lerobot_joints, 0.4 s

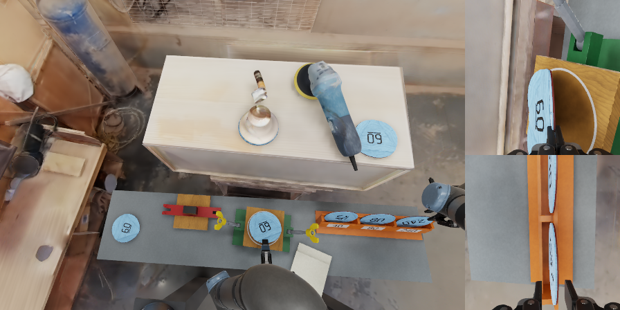R joints -105 -116 -119 -46 87 -105, 400 -592 848, -20 0 -98, 98 -1 -20, 26. L joints -148 -149 -141 57 134 -319, 270 -2 831, 82 0 -57, -57 -11 -81, 3. Camera 252 84 1770, 35 5 -94, 6 -100 -3
{"right_j1.pos": -105.4, "right_j2.pos": -115.9, "right_j3.pos": -119.4, "right_j4.pos": -45.6, "right_j5.pos": 87.1, "right_j6.pos": -104.7, "right_grip.pos": 29, "left_j1.pos": -148.1, "left_j2.pos": -148.9, "left_j3.pos": -141.4, "left_j4.pos": 57.2, "left_j5.pos": 134.2, "left_j6.pos": -319.4, "left_grip.pos": 4}

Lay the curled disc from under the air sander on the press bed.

{"right_j1.pos": -105.4, "right_j2.pos": -115.9, "right_j3.pos": -119.4, "right_j4.pos": -45.6, "right_j5.pos": 87.1, "right_j6.pos": -104.7, "right_grip.pos": 29, "left_j1.pos": -148.2, "left_j2.pos": -150.2, "left_j3.pos": -141.0, "left_j4.pos": 57.8, "left_j5.pos": 134.1, "left_j6.pos": -320.3, "left_grip.pos": 34}
